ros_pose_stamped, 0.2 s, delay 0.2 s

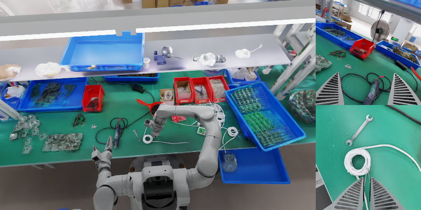R 431 0 66, 6 14 -99, 89 -45 0, 14. L 346 362 231, 91 22 -36, 34 -89 30, 119. Camera -148 -3 1407, 54 -3 -84, -8 -100 -2
right_pose: {position: {x: 0.4309, y: -0.0001, z: 0.0659}, orientation: {x: -0.850, y: -0.522, z: -0.063, w: 0.041}}
right_gripper: {position: 0.0136}
left_pose: {position: {x: 0.3460, y: 0.3623, z: 0.2311}, orientation: {x: 0.790, y: 0.231, z: 0.567, w: 0.026}}
left_gripper: {position: 0.1192}

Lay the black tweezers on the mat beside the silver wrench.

right_pose: {position: {x: 0.4367, y: 0.0512, z: 0.0660}, orientation: {x: -0.902, y: -0.425, z: -0.068, w: 0.032}}
right_gripper: {position: 0.0000}
left_pose: {position: {x: 0.3460, y: 0.3622, z: 0.2313}, orientation: {x: 0.790, y: 0.231, z: 0.567, w: 0.026}}
